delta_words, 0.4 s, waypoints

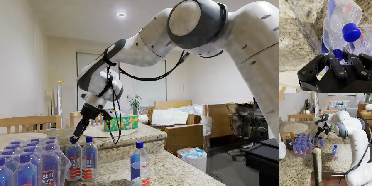R -289 192 687, -47 88 -6, 13 0 -99, 29. Camera 360, 0 -1 100, 100 2 0

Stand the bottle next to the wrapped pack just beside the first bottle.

R right 1 up 166 near 7 tipaway 0 close 28
